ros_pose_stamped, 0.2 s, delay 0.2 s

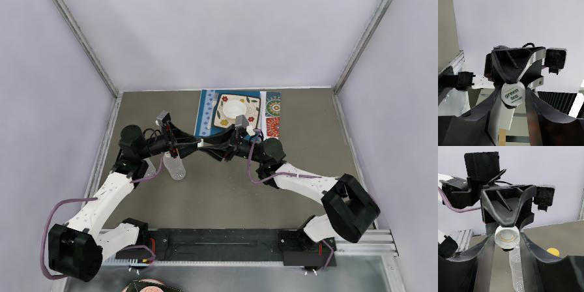R 236 50 326, 15 93 34, 99 -13 -8, 30. L 244 74 322, 36 -93 -2, 9 1 100, 29. Camera -141 -25 964, 50 4 -87, 1 -100 -4
right_pose: {position: {x: 0.2362, y: 0.0500, z: 0.3257}, orientation: {x: -0.454, y: -0.353, z: -0.599, w: 0.557}}
right_gripper: {position: 0.0298}
left_pose: {position: {x: 0.2442, y: 0.0742, z: 0.3217}, orientation: {x: 0.698, y: 0.160, z: 0.099, w: 0.691}}
left_gripper: {position: 0.0287}

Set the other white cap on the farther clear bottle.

right_pose: {position: {x: 0.2361, y: 0.0489, z: 0.3261}, orientation: {x: -0.452, y: -0.350, z: -0.600, w: 0.559}}
right_gripper: {position: 0.0406}
left_gripper: {position: 0.0219}
